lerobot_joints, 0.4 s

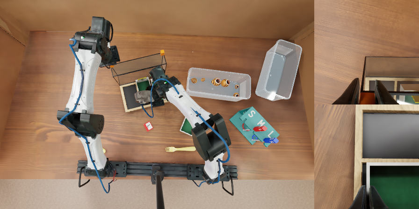R joints 33 124 93 -48 -29 -73, 336 59 67, -13 50 -86, 95 30 3, 3. L joints -6 131 138 -82 -6 -19, 491 231 188, 25 9 -96, 29 -96 -1, 16. Camera 156 9 862, 20 0 -98, 4 -100 0
{"right_j1.pos": 33.1, "right_j2.pos": 124.2, "right_j3.pos": 93.1, "right_j4.pos": -48.0, "right_j5.pos": -29.1, "right_j6.pos": -72.7, "right_grip.pos": 3, "left_j1.pos": -5.5, "left_j2.pos": 130.9, "left_j3.pos": 138.3, "left_j4.pos": -82.1, "left_j5.pos": -6.0, "left_j6.pos": -19.5, "left_grip.pos": 17}

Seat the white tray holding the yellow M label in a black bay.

{"right_j1.pos": 33.1, "right_j2.pos": 126.8, "right_j3.pos": 93.4, "right_j4.pos": -48.3, "right_j5.pos": -29.6, "right_j6.pos": -72.6, "right_grip.pos": 0, "left_j1.pos": -5.8, "left_j2.pos": 131.1, "left_j3.pos": 138.0, "left_j4.pos": -82.7, "left_j5.pos": -5.2, "left_j6.pos": -19.1, "left_grip.pos": 12}
